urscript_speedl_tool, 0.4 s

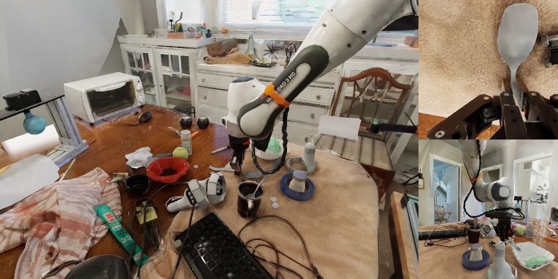R 101 512 622, 2 100 -1, -40 0 -92, 8. Camera 528, -1 51 86, 100 1 0

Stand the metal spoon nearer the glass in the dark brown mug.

speedl(in_tool([0.069, 0.081, -0.250, -0.19, 0.50, 0.23]), a=5)
rq_move(255)
